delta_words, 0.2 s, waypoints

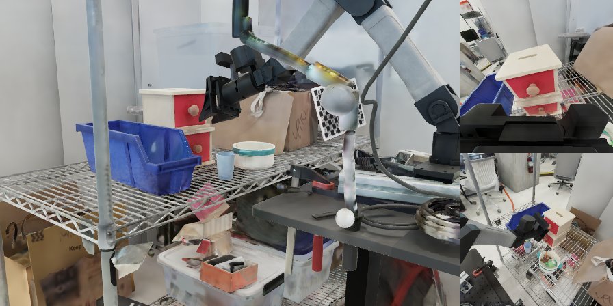R -59 141 1155, -70 36 62, 71 22 67, 45. Camera 283, 0 20 98, 100 0 0

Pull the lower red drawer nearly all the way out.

R right 14 down 48 near 7 tipnear 8 cw 2 tipleft 3 open 1
